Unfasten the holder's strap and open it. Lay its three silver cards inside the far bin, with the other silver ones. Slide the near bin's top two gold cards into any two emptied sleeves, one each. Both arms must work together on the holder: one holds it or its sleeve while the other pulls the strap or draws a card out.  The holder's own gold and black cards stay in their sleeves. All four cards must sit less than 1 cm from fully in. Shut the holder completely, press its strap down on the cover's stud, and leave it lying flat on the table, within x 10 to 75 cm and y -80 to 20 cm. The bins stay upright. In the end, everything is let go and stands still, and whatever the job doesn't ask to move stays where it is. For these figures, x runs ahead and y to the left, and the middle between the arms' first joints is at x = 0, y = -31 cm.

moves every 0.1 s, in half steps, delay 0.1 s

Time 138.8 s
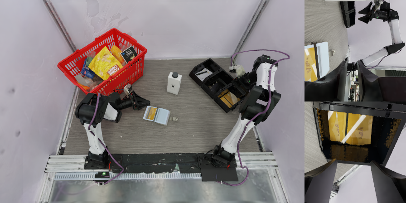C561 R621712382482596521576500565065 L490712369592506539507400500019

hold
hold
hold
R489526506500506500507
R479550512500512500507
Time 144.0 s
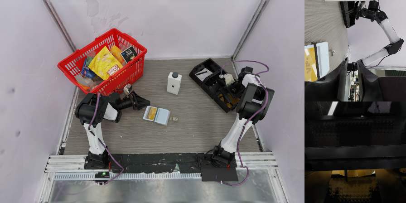C561 R616737386488595527583494555078 L490712369592506539507400500019

R491508489497498500489
R491510489497498500492
R491508489497498500488
R491510489497498500492
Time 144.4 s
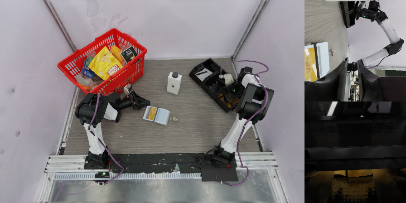C561 R615737386489595528583494555067 L490712369592506539507400500019

R490510487497500500487
R489510486496500501492
R489510486496500501488
R488510484494500502492
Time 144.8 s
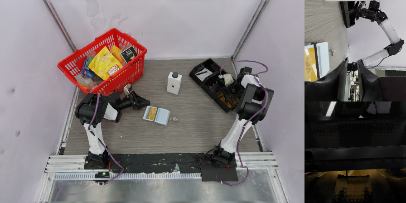C561 R615737386490595528583493555054 L490712369592506539507400500019

R488510484494498502494
R489510486
R489510486
R489510486
R488490484
R488470484
R497432477494496505507
R506396472493492508507
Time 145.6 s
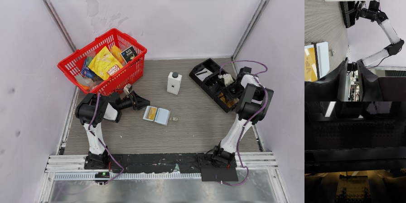C561 R615737386490596527583493555049 L490712369592506539507400500019

R521356471495488509516
R531328478500484510511
R526360478501486507507
R508408471501488507500
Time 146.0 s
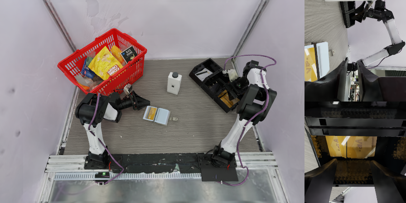C561 R618722384487596523581497558065 L490712369592506539507400500019

R488454469496490508500
R487466477499492506500
R489464489504494505500
R494464495507494502500
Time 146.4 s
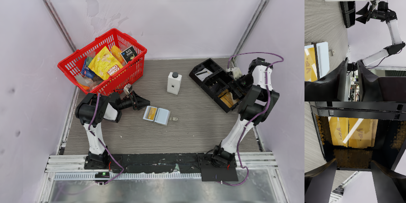C561 R619718381484597519580501560066 L490712369592506539507400500019

R496466498507496502500
R500466503509498498500
R504468505509500498500
R505476506508500497500
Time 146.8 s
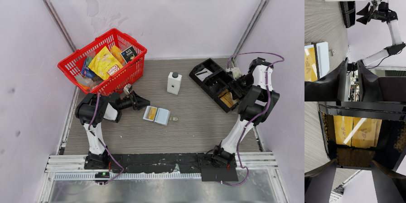C561 R617715380482596519578502562066 L490712369592506539507400500019

R506490505
R504502502
R503508500
R503508500
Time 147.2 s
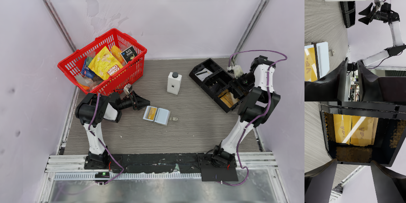C561 R618712381482596522578500562066 L490712369592506539507400500019

R503508500
R503508500
R503508500
R501508502
R501508502
R501508502
R501508502
R501508502
R501506502
R501506502
R500506500
R500504500
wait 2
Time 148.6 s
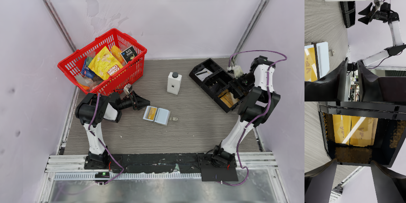C561 R618713381482596522578500562066 L490712369592506539507400500019

hold
R506526508
R512552521498498501500
R516574528498496501500
R515582526
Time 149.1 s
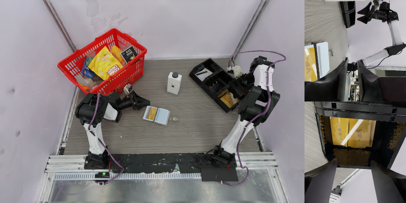C561 R619716383482596522578500562066 L490712369592506539507400500019

R512560519
R508544514
R507534512
R505536506
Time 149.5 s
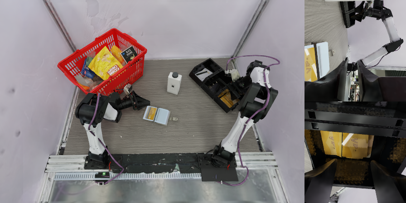C561 R620726385481596521578501563066 L490712369592506539507400500019

R502530503
R503526500
R503522500
R502522499
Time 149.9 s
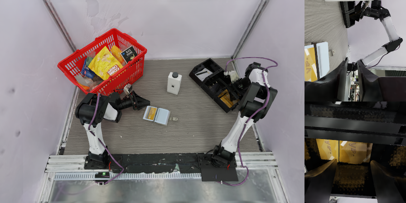C561 R621730386482596522578501563066 L490712369592506539507400500019

R500526497
R500526497
R500526497
R500520497
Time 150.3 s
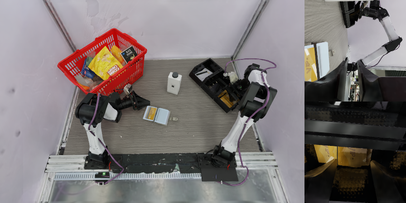C561 R621733386482596522578500563066 L490712369592506539507400500019

R500514497
R499508496
R499506496
R498506494
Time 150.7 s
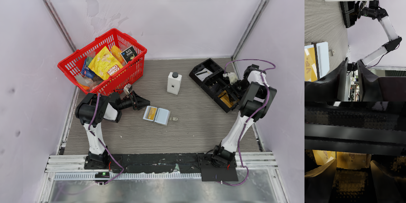C561 R621734387482596522578500563066 L490712369592506539507400500019

R498506494
R499504496
hold
hold
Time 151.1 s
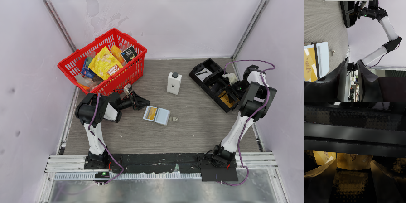C561 R621735386482596522577500563066 L490712369592506539507400500019

hold
R500504500
R500510500
R500514500
R500518500
R500514500
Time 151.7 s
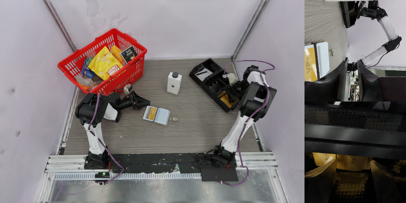C561 R621736386482596521577501564066 L490712369592506539507400500019

R501508502
R500504503
R500504503
R500504503
R501504502
R501504502
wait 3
R501502502500498500494
R501502502500498500494
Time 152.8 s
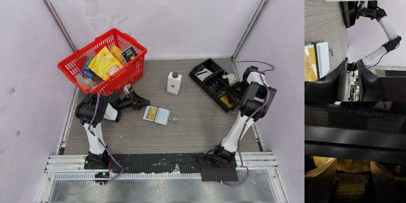C561 R621737386481596521577501564065 L490712369592506539507400500019

R500504503500498500495
R502502503
R502502503
R502502503
R502502503
R502502503
R502502503
R502502503
R502502503
R502502503500500500494
R502502503500500500494
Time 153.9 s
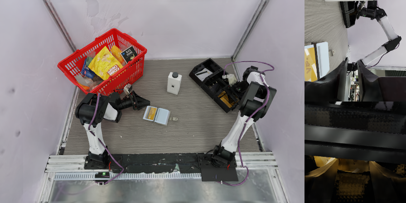C561 R620737385481596521577502564060 L490712369592506539507400500019

R502502503
R504502505
R504502505
R502502503
R502502503
R504502505
R502502503
R504502505
R502502503
R502502503502500499495
R504502505502500499495
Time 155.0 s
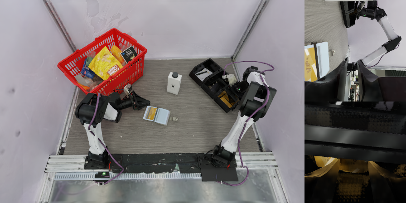C561 R620737385481596521577502564054 L490712369592506539507400500019

R502502503
R502502503502500499507
R502502503
R502502503
R502502503502500499505
R502502503
R502502503
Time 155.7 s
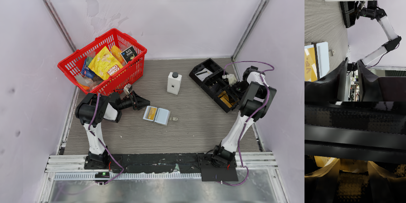C561 R620737385481596521577502564053 L490712369592506539507400500019

R502502503
R502502503
R502502503
R502502503
R502502503
R502502503
R502502503
R502502503
R502502503
R502502503
R502502503
R502502503
R502488503
R501474502
R500452500
R499430498
R498390497
R495356494
R490332487
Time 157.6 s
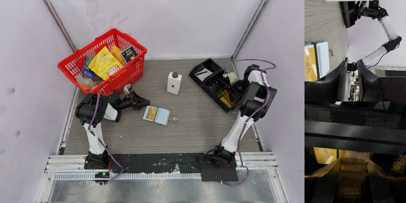C561 R621731387481596521577501564053 L490712369592506539507400500019

R484322479
R479358473
R476398468
R475436464495500504500
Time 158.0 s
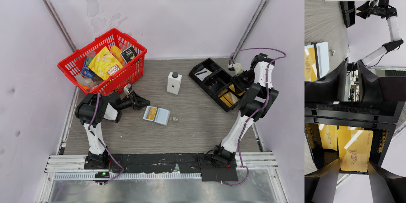C561 R623715389483596523577498564053 L490712369592506539507400500019

R477450470495500504500
R480450477
R482450483
R485452487
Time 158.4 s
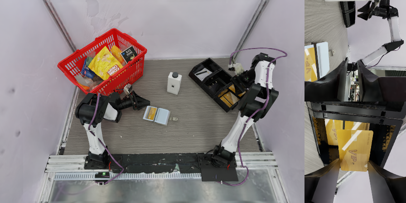C561 R621713386481596520577502564053 L490712369592506539507400500019

R487460490
R492476493
R495494496
R498508501
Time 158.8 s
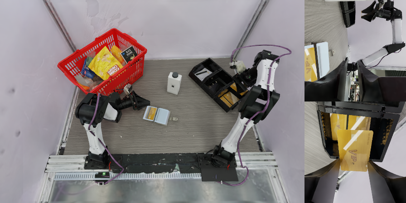C561 R620707384482596522577500564053 L490712369592506539507400500019

R498512504
R498512504
R500512503
R498512504
R500512503
R500512503
R501510504
R500510503
R501510504
